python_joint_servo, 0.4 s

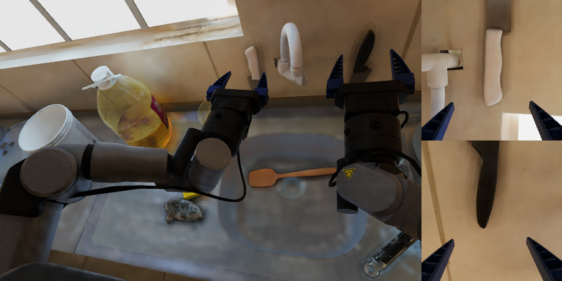R joints -85 -79 99 -104 31 56 -139, 626 -309 383, 100 -3 8, 3 100 -4, 85. L joints -108 27 -101 -84 -167 -68 -27, 632 -51 355, 98 -13 -15, 13 99 1, 85. Camera 155 -212 829, 48 36 -80, 19 -93 -30
right.servo_j([-1.476, -1.387, 1.727, -1.808, 0.533, 0.983, -2.424])
right.gripper.move(0.085)
left.servo_j([-1.891, 0.474, -1.766, -1.470, -2.912, -1.179, -0.465])
left.gripper.move(0.085)

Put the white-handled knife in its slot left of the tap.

left.servo_j([-1.901, 0.485, -1.760, -1.499, -2.907, -1.192, -0.464])
